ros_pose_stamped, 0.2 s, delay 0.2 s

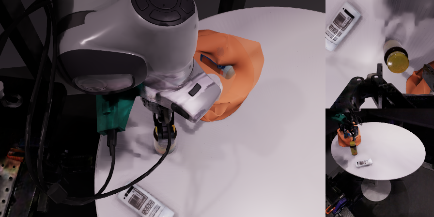R 469 134 149, 0 1 -100, -22 97 1, 64. Camera 505 -135 801, -5 41 -91, 99 13 0
pose: {position: {x: 0.4691, y: 0.1342, z: 0.1487}, orientation: {x: -0.112, y: 0.994, z: 0.004, w: 0.002}}
gripper: {position: 0.0639}

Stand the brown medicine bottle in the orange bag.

pose: {position: {x: 0.4742, y: 0.1347, z: 0.1436}, orientation: {x: -0.108, y: 0.994, z: -0.001, w: 0.000}}
